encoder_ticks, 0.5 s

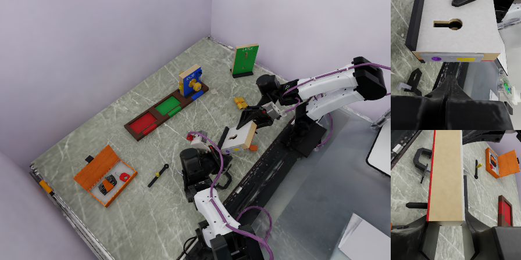R joints 27 58 18 8 -65 -69, 157 -65 134, -9 97 -21, 75 21 63, 30. L joints -28 58 18 8 56 -27, 129 66 134, 5 -96 -28, -58 -25 78, 0. Camera -47 446 939, 36 -41 -84, -75 -67 0
2354,2713,2251,2145,1305,1260,30,1735,2703,2258,2139,2685,1736,0

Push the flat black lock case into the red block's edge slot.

2300,2660,2321,2066,1326,1275,0,1735,2701,2258,2141,2685,1734,0
